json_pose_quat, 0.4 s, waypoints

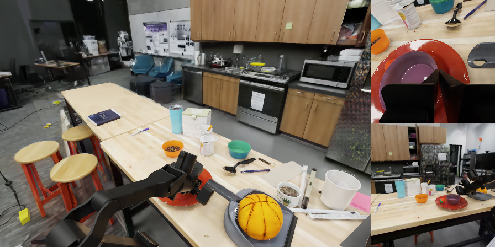R 300 61 72, 73 24 -64, 11 -96 -24, 0. Camera -121 -329 613, 63 64 -44, 70 -71 -4
{"arm": {"position": [0.300, 0.061, 0.072], "rotation": [0.134, -0.904, -0.003, -0.405], "gripper": 0.000}}

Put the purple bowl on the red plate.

{"arm": {"position": [0.300, 0.061, 0.065], "rotation": [0.135, -0.903, -0.006, -0.407], "gripper": 0.024}}
